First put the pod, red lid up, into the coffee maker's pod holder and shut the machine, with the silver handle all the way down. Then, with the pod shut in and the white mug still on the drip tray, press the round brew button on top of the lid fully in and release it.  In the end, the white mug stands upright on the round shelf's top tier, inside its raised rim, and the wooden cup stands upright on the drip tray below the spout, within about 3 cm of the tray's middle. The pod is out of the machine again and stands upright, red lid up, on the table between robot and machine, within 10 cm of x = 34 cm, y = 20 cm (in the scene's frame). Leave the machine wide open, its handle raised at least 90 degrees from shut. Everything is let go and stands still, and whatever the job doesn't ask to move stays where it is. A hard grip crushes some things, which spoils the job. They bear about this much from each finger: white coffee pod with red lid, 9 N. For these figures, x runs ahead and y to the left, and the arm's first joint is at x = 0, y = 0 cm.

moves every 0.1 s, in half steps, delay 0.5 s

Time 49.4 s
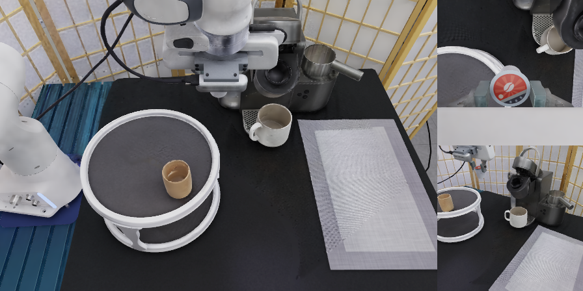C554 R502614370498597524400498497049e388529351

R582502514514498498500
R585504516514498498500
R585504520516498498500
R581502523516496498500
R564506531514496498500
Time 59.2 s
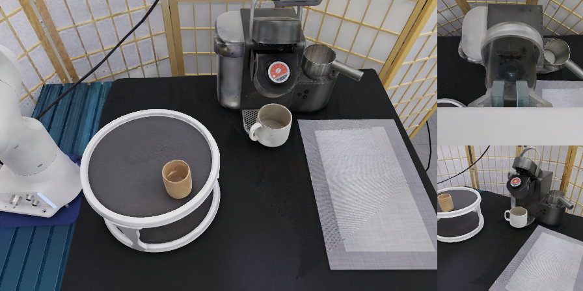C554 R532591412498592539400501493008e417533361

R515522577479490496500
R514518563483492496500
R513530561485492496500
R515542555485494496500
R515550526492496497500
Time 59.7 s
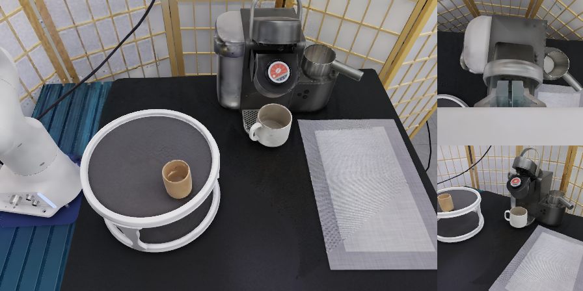C554 R531589426498596528401502486004e420535366

R517554506498500496500
R520532463512506497500
R516510432524512499500
R508498433524510499500
R500490417530510498500
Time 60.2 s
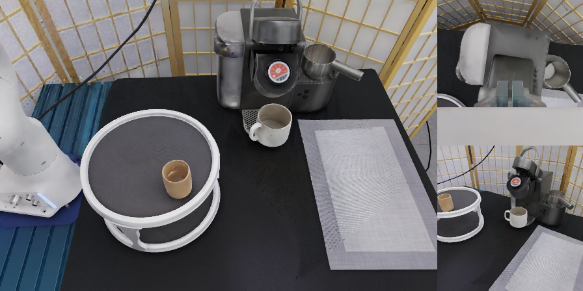C554 R530595438497598520402501481004e425537370

R493490404534512498500
R488496417526508499500
R487504405528508499500
R486510403534510500500
R487512425526508499500
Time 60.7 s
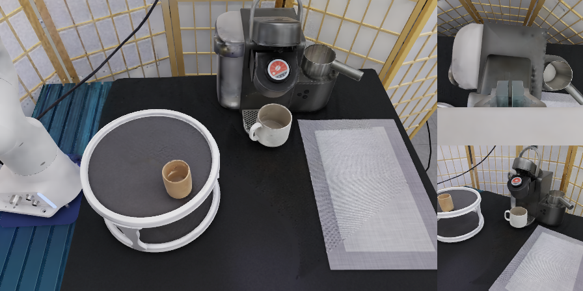C554 R534598433496595530401500488004e426538368

R488520417532506498500
R486526417538504497500
R488534413546502497500
R485542407548502496500
R483548411550502496500
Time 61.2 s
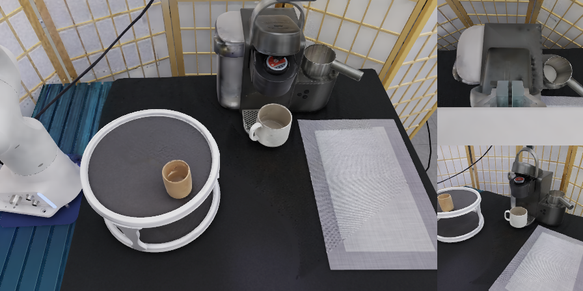C554 R535597419496587550400498495003e422535362

R482552420550502496500
R486558431552500498500
R491566439552500498500
R498576448550500498500
R502582453548502498500
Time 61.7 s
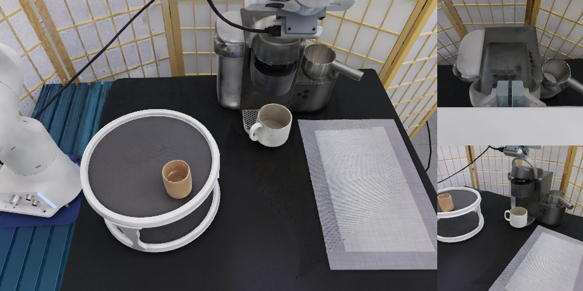C554 R536601408496571570400498497003e421534358

R502566468534502498500
R501562474530502496500
R502552480528502497500
R500540484524502497500
R500542484520502496500
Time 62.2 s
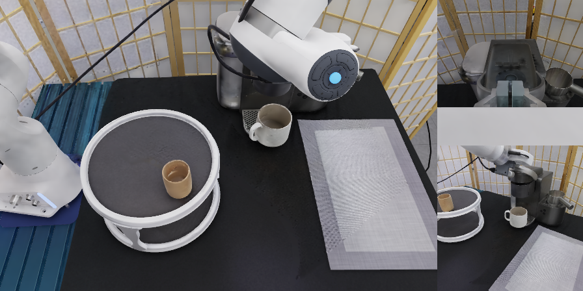C554 R534610396496541591400498497003e427537353

R500540486516502496500
R501538488514502496500
R503532490510504497500
R503530490508504497500
R503530490508504497500
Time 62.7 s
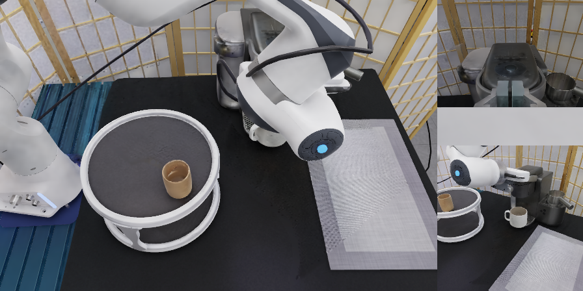C554 R534618393495524597400498496003e435541351

R503532490507504495500
R503534490507502495500
R503530492505502495500
R503524492506502497500
R503520492
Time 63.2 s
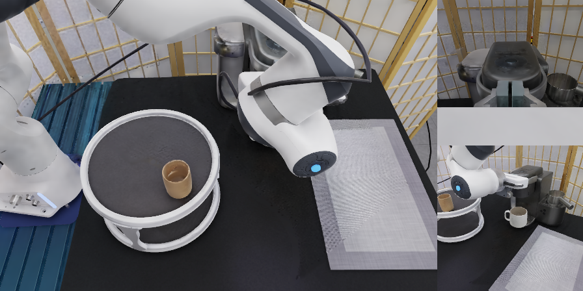C554 R534622392496519598400498496003e438544350

R503520492
R505520491
R505520491
R505520491
R505520493
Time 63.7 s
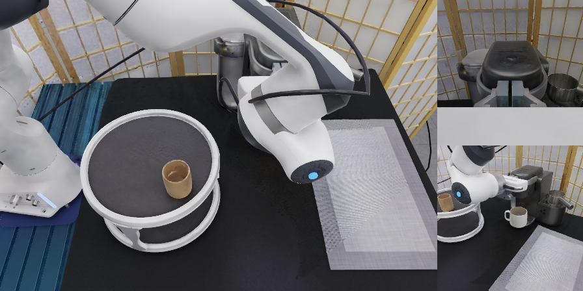C554 R533623392495516599400498496003e440545349

R503520494
R503520494
R503520494
R505486489482504498500
R504452485466504498500
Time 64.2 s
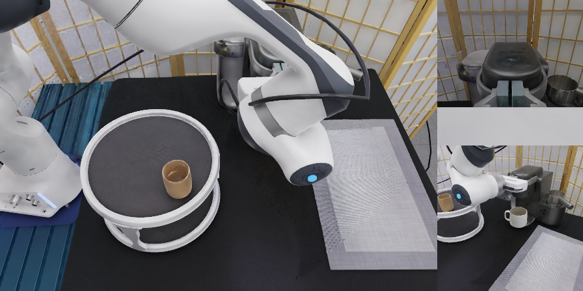C554 R533623392496514599400499496003e439544349

R503434494451502494500
R495416507443500493500
R489418529440498489500
R487430544442498489500
R489454556442498489500
R493474561444498489500
R500488566444496491500
R504492568444496491500
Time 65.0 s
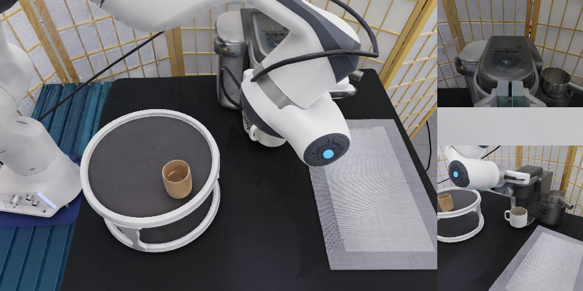C554 R536616391496536593400502495003e434541351

R504502554455498491500
R505508540465500492500
R502518518477502493500
R502526502485504496500
R501524494492504497500
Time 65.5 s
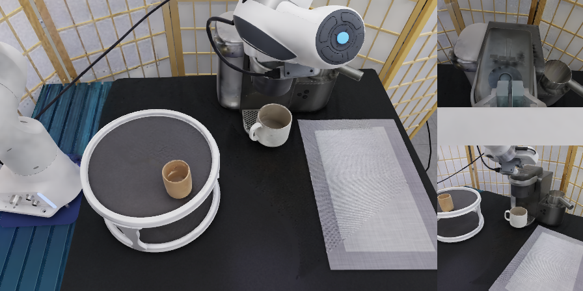C554 R536612404495566575401505489003e425536356

R499526492492504497500
R497524494494502497500
R496522497494502497500
R496516497494500497500
R496520498493500495500
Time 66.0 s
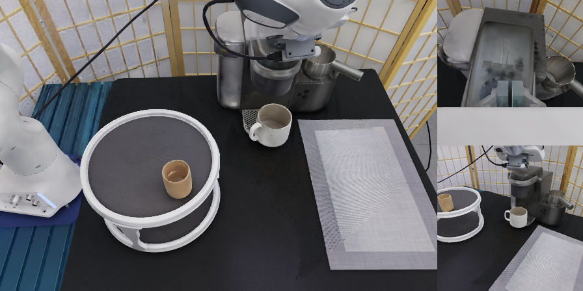C554 R537616410496575566401507487003e425536360

R496526498493500495500
R496532498493500495500
R496536498494500497500
R494536499496500497500
R494536499496500497500
R494536499496500497500
R494536499496500497500
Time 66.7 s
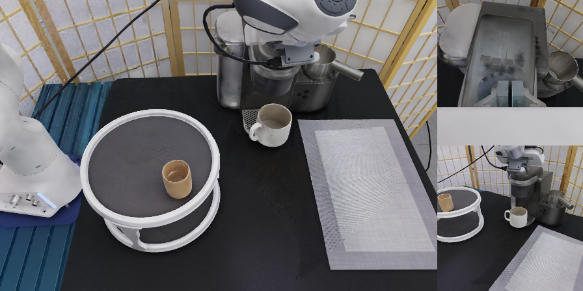C554 R537618410497575566401506488003e426537360

R494536499496500497500
R494536499496500497500
R494536499496500497500
R494536499496500497500
R494542499496500497500
R494548499496500497500
R494554499496500497500
R494560499496500497500
R494560499494500497500
R494560497494500497500
R494560497494500497500
R494560497494500497500
R494560497494500497500
R494560497494500497500
R494560497494500497500
R492560497494500497500
R492560497494500497500
R491514493494500499500
R491466491494500499500
R487462461500502500500
R484456433506504503500
R480460414509506505500
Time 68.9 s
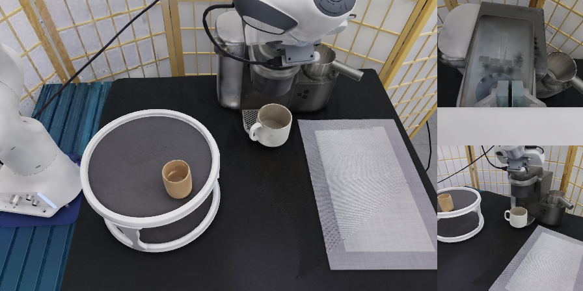C554 R537618410497575566401507488003e426537359

R478472402515504506500
R476484404519502504500
R475496410521500504500
R479522422519492504500
R484544435517486504500
R491564445517480506500
R500550466513484505500
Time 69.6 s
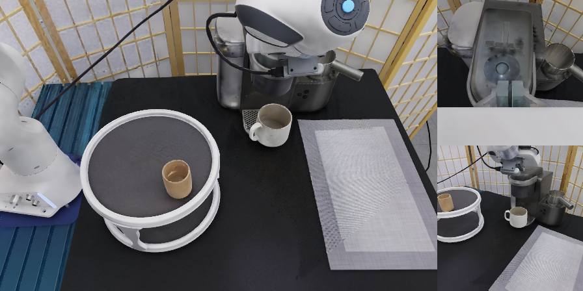C554 R537615396495571570401503490003e426536356

R519554472512486503507
R531556476510488501507
R535562476512488501500
R546568480510494501518
R557570487508498501518
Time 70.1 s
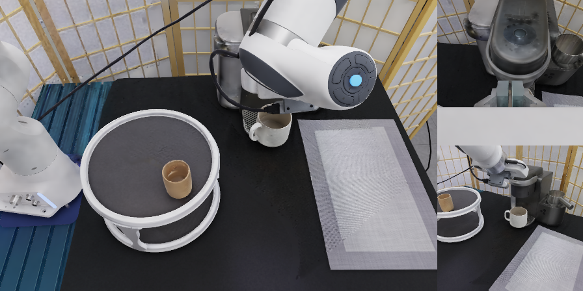C554 R532623382486563576401500483003e431539352

R564570494508502499508
R552548500
R553548502506502497518
R555550504504504498518
R561556505504506498508
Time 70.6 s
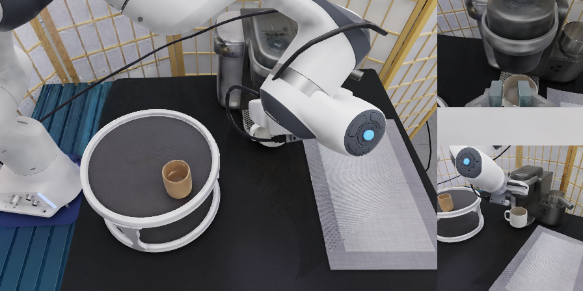C554 R536636378481559578402499478022e442546350

R551542504503504496500
R542546513502504496505
R533542522501504494505
R527538527501504494500
R521524522501502494500
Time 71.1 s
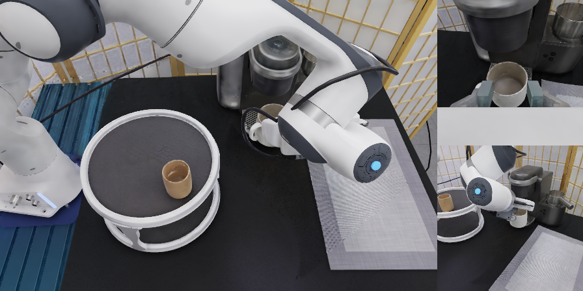C554 R545650378482556580402497480044e453557349

R515518522
R513514521
R513512521497504494500
R511510521497504494500
R508510519
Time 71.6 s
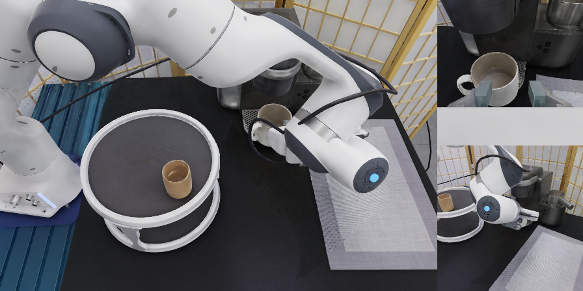C554 R549660381482555582402497480048e458564349

R506510519
R504510520
R504510520
R504506516
R503502512
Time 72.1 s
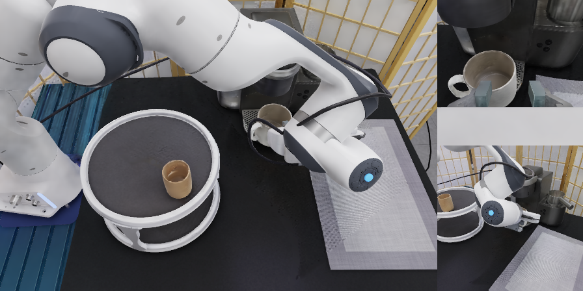C554 R549663384483555582402498481048e460566350

R505498507
R505496505
R505496505
R505496505
R502494504
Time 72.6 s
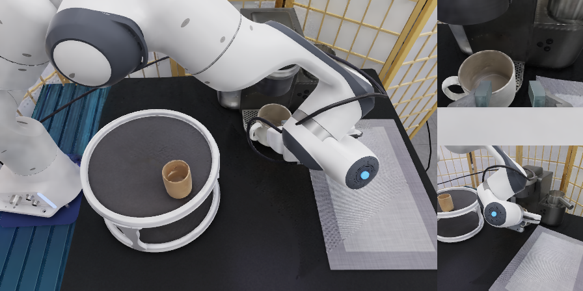C554 R549665386483555582402498481048e461567351

R498494504
R496494500
R494494499
R494494497
R494492497
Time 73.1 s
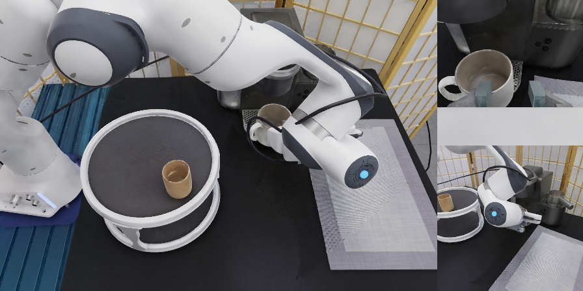C554 R551666387484556582402499482048e461567351

R496492497
R496494498
R498498498
hold
hold
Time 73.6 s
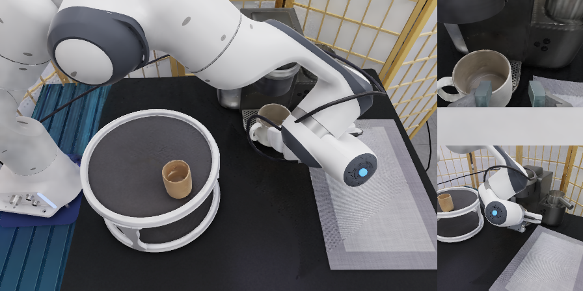C554 R550666387485556581402500482048e460567351

hold
hold
hold
R500516520
R500528536
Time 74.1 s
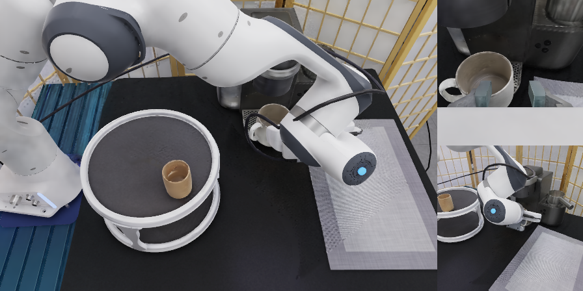C554 R550665387485556581402500482048e460566352

R500530536
R499534540
R501536538
R502536536
R503532528
R503528526
R503524522
R503520522
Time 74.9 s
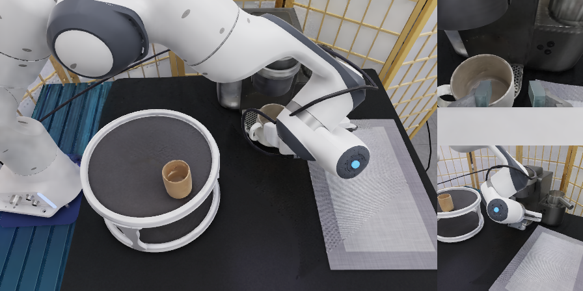C554 R549668392485557581402500482048e460566354

R501520522
R501520524
R501520524
R502518520
R504516514
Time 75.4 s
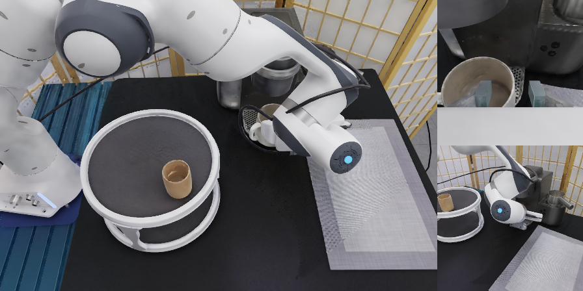C554 R548671396485557581402500482048e460567356

R505514509
R507512507
R507512507
R507512507
R507512505
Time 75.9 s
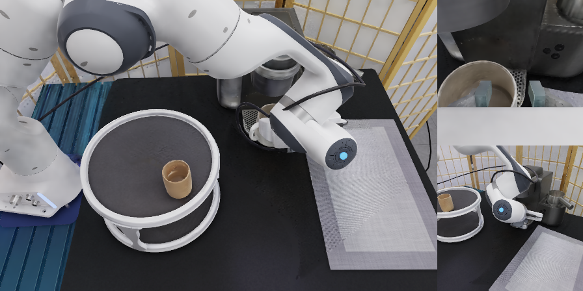C554 R547672399485557581402500482048e461567357

R508508503
R510504501
R510498499
R510496497
R506496497
hold
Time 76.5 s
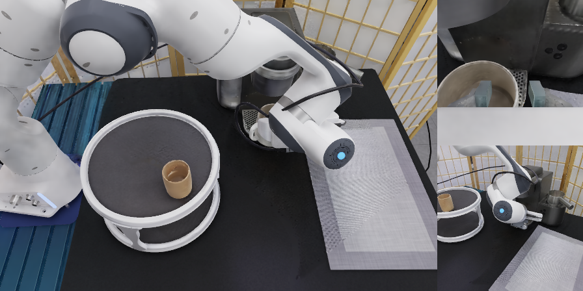C554 R546674400485557581402499482048e461568357

hold
R496500500
R496500500
R496498500
R496498500
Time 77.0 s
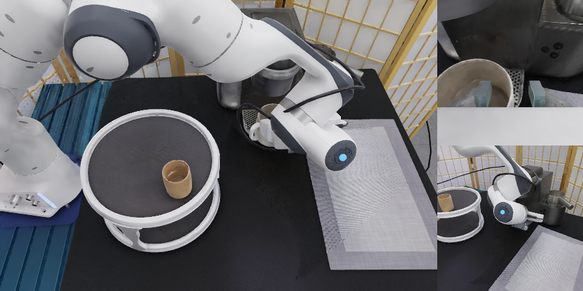C554 R548674400486556581402501482048e462569356

R496498500
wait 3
R498500498500498502460
R498500498500498502460
R500500498498500502466
R502500496498500500486
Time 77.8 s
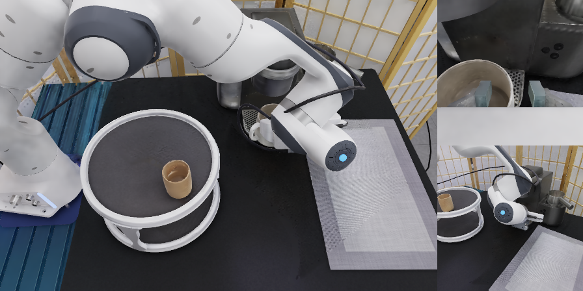C554 R548674400485556582402500482048e462569356

R502502496498500500493
R502502498498500500493
R502502498498500500493
R501488492
R501476488
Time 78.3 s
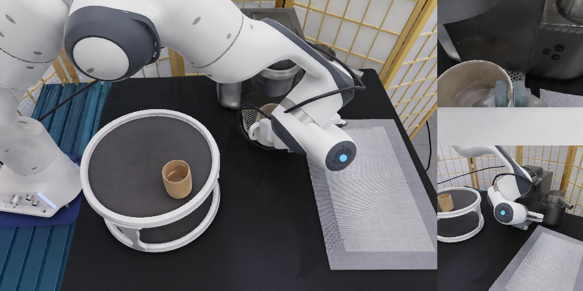C554 R547674401485555582402500482007e462569356

R501470460
R500464436
R497464440
R492454432
R488446431
R485446441
R473420443
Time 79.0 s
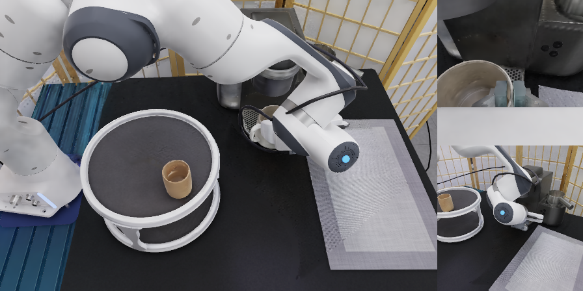C554 R548673396485557581402500482007e462569355

R463396444
R445370448
R430352452502504500493
R411344464500508500493
R421384483500508500493
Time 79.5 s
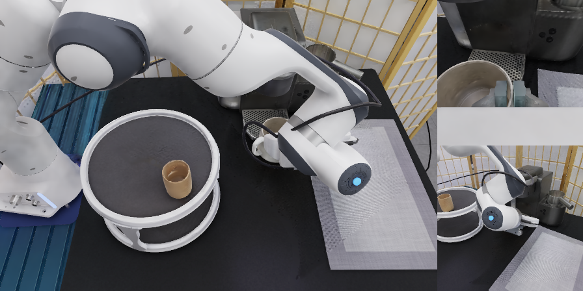C554 R549668382485556581402499482007e459566350

R412388492500510500493
R401390498500514500493
R391380495502518500493
R382390492502520498493
R380404490502524498493
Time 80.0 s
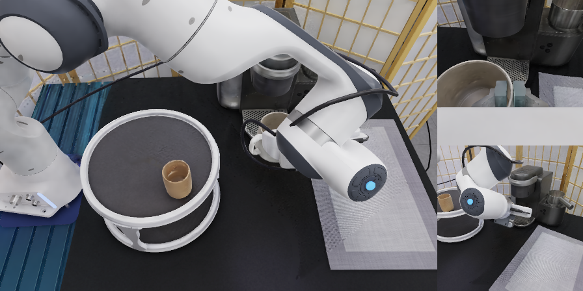C554 R543647372486556582401499484007e450554347

R386426491502522498493
R386454491500526496493
R386472489500528496493
R382482490500528496493
R409484497502522496493
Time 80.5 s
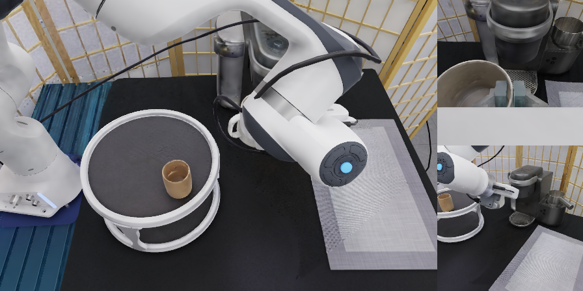C554 R529629369492556582400498491007e433541347

R409482497503524496493
R407482495503526494493
R398484490503530494493
R415482496503526494493
R411478497503526494493
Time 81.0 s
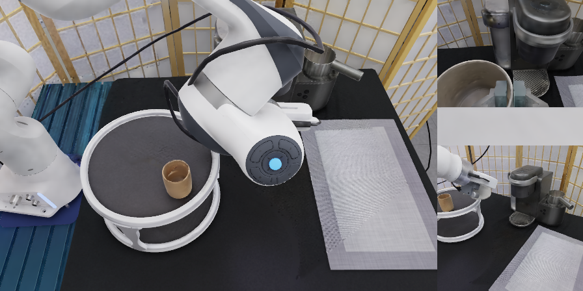C554 R512625365501557582400497503007e414532348

R407478495503528494493
R398480492503530494493
R417482496503526492493
R412482490503524492493
R408486487501524492493
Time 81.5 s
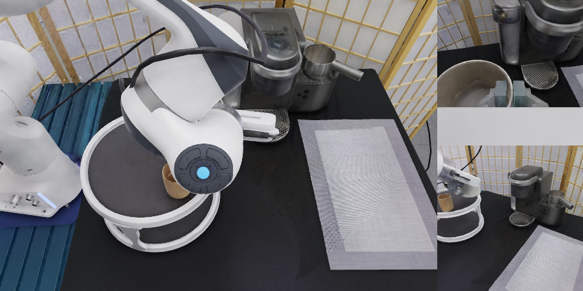C554 R499625361509558581401497513007e398529349

R399490480501526494493
R418490486499520494493
R417492482499520492493
R417494476499520492493
R409498467499520494493
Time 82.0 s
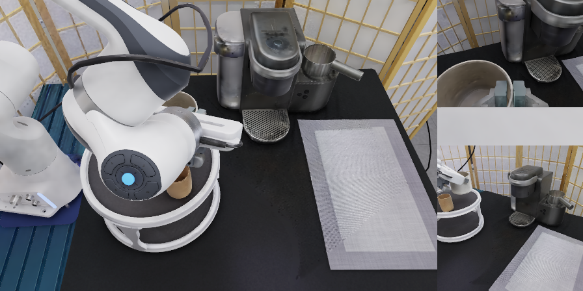C554 R486624357519557580403497525007e381529352

R427496477499516494493
R425498479501516494493
R425500481501514494493
R432502486501514494493
R449514496503510492493
